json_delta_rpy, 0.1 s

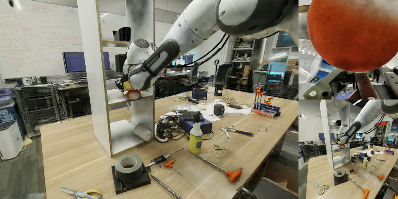R 850 66 353, 69 -9 -72, 13 99 0, 12. Camera 78 430 551, 78 -55 -29, -57 -82 -1

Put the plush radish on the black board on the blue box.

{"arm": {"position": {"x": -6.7, "y": -1.9, "z": 7.2}, "rotation": {"roll": 0.1, "pitch": 0.2, "yaw": 0.2}, "grip": 0.00}}
